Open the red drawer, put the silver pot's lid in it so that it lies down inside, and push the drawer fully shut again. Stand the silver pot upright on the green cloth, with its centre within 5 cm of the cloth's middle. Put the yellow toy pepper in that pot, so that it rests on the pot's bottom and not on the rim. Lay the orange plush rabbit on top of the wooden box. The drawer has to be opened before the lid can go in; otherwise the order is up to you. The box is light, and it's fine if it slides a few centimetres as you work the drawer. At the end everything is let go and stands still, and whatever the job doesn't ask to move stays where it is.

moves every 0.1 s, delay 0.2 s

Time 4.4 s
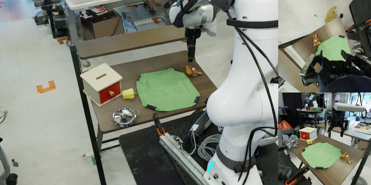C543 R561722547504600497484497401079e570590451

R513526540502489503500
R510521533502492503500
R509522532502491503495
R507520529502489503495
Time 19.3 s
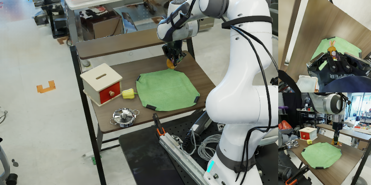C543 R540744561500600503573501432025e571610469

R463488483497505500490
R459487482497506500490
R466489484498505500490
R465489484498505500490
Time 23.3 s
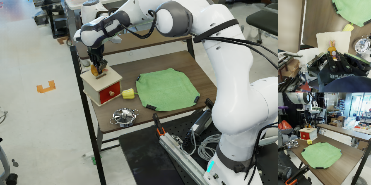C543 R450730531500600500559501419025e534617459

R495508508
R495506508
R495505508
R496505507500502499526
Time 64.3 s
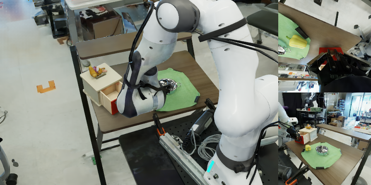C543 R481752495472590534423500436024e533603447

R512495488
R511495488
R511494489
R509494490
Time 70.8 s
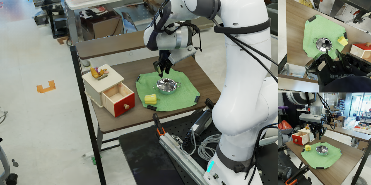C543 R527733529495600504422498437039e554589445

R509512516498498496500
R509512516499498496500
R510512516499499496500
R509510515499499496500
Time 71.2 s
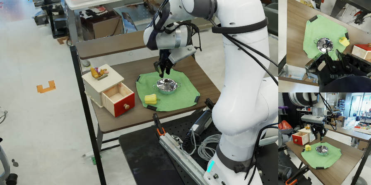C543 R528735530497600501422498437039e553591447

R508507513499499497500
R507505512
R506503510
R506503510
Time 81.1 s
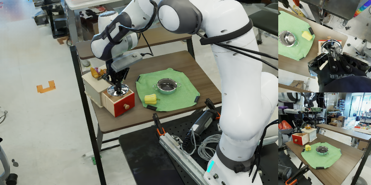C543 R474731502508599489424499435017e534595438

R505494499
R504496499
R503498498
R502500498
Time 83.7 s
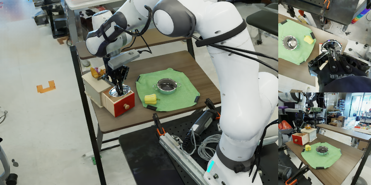C543 R476732501519596479423501436017e530600441

R482517515496501499490
R485519512498501501490
R489522505501501504490
R491525502504501507490
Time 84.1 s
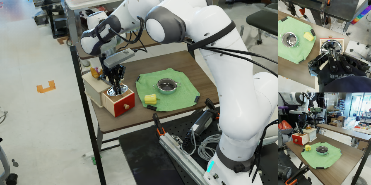C543 R473736506522595477424502436017e526608445

R494527500507501510490
R498528496508501511490
R501524493509501511490
R502518491508501511490
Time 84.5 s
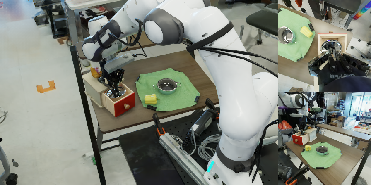C543 R470742509516597484424503436017e526609445

R503520489507501510490
R504522488506501509490
R506522487503500506490
R507524486502500505490
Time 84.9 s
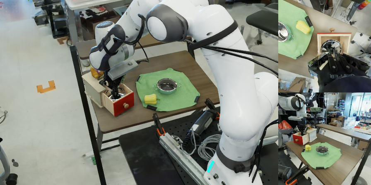C543 R469744510506600496423502436017e527605443

R507526486501500504490
R502522491503500505490
R499516495503500505490
R498511497501500504490
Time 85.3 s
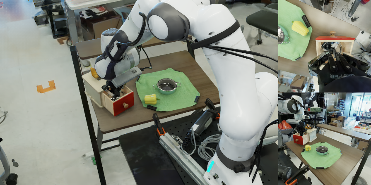C543 R471749507501600502423502436017e528604443

R498508498
R498506499
R498506499
R498506499498500502514
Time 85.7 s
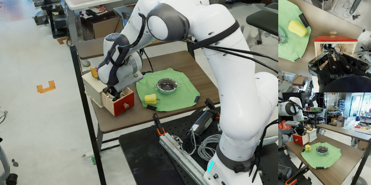C543 R471751507499600505423502436017e527604442

R498506499499500501507
R499505500499500501507
R499504501
R499502501
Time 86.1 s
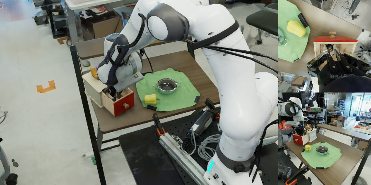C543 R471752506497600504423501436024e527605442

R499501502
R498500502
R498499502
R498500501
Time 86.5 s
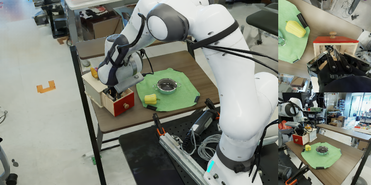C543 R471753506497600504423500436024e527605443

hold
hold
hold
hold
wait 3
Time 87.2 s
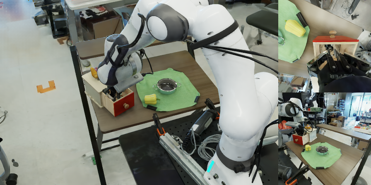C543 R471753506497600504423500436024e527605443

R500485500
R500471500
R505450495504500503495
R511432489507500505495
R525439475508500505491
R536452462508500505495
R545468453507500505500
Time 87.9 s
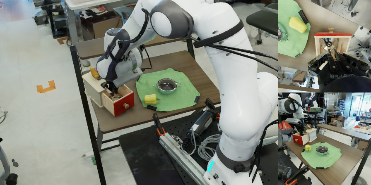C543 R469743508492599508423499436018e530600440

R538482461505500503500
R539490461505501503495
R537494462505501503495
R539497458506501504500
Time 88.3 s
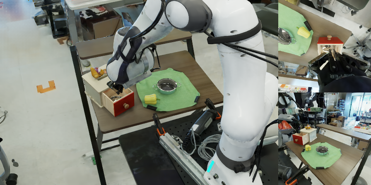C543 R476734499487598514423499436013e538590432

R532496465504501503500
R528506468505501504495
R524516472506501506495
R520520475506502506500
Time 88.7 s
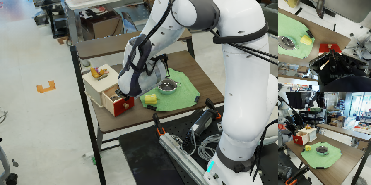C543 R484736490485597519424501435008e540587429

R515532482505502506500
R508540491505502506500
R503535496503502505500
R496529503502502503490
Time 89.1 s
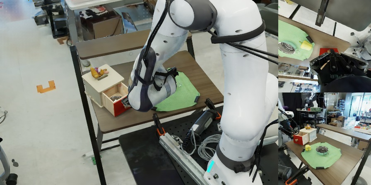C543 R489742485480594526424501435004e538589432

R487521510501501503496
R478510518500501503497
R474504522
R472502526
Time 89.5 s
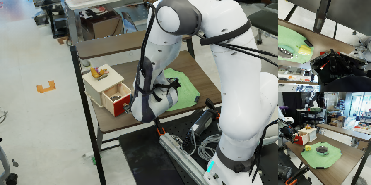C543 R489751486478593529423502436000e532597438

R472502526
R471502528
R471502529
R479503521
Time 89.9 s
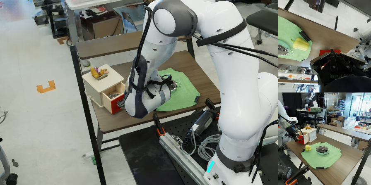C543 R482751494476592530423501437000e530600440

R481503519
R484504517
R485503516
R489503513
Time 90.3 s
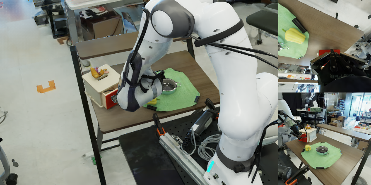C543 R475751501476592530422500437000e529602442

R491503512
R492503510
R493502509
R494502509
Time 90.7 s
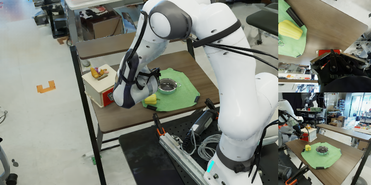C543 R472751505475592530422499437000e528604443

R494501508
R495501508
R495501508
R496501507
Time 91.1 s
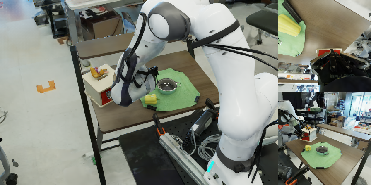C543 R470751507476592529422499437000e528605444

R498500505
R499500503
R500500502
R500500502
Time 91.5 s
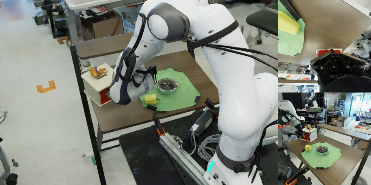C543 R468752509476592529422499438000e527606445

hold
hold
hold
hold
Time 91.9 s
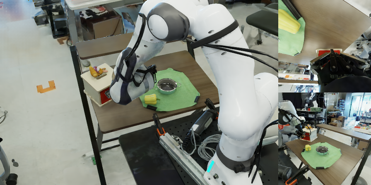C543 R468752509476593529423500436000e527606445

hold
hold
hold
R505493493500500500500
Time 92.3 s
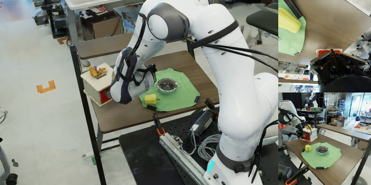C543 R469752510476593528423500436000e528606445

R510486487500498499500
R515484486499492497514
R520482485498485494510
R529481488496480491517
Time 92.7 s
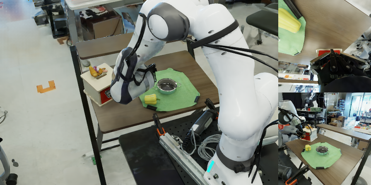C543 R469751509476593528424500435001e528606445

R536480491496477490507
R545479495496476490516
R550478496496475491509
R540482493496481493507
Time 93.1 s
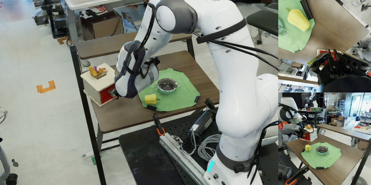C543 R474749508480595522435504424021e535601446

R540482493497482494509
R541483492497482494509
R540484492497482494507
R544483495496480494509
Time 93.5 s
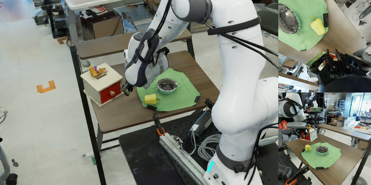C543 R487745511484598515450505414034e546596449

R544483496497479494510
R538485495497482495507
R533487494497482494509
R527490492497482494509
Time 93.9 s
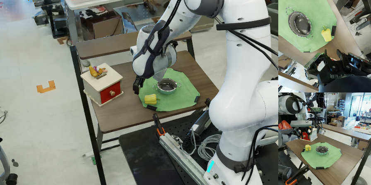C543 R499742512488599509465504406048e554593450

R522491491497482495507
R514492491498486497500
R512494493498485496509
R510496493498484496509
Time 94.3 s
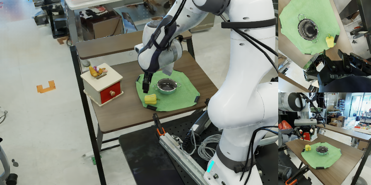C543 R507741513493600504479503402057e559591449

R509496494498483495507
R505499496498485496500
R502501496498488497500
R500504496498490498500
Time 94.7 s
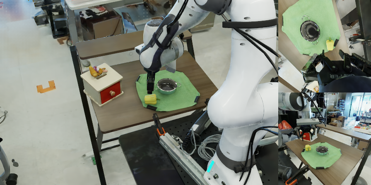C543 R511741512498600502491502400066e560591449

R499506496498491499500
R497505497499493500500
R497505497499495501500
R497503498499496501500
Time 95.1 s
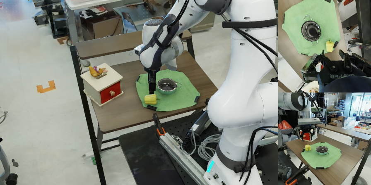C543 R512741512501600501498501400066e560591449

R497502498499496501500
R496502498499496501500
R497502498499496501500
R497502498
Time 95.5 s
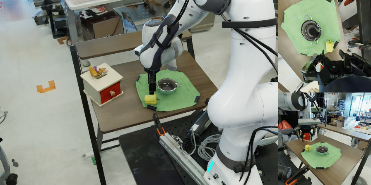C543 R512742512501600500500500400066e560591450

R497501498
R497500498
R497500498
R498499498
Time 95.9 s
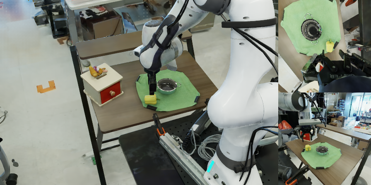C543 R512742511501600500503500400066e560591450

R498499499
hold
hold
hold
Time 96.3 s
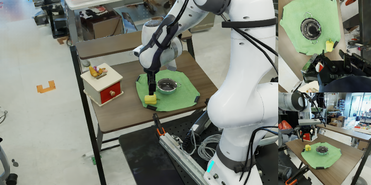C543 R511742511500600500503500400066e560592450

hold
R500510500500502500500
R500520500500503500500
R500530501501504500500
R499534503501505500500
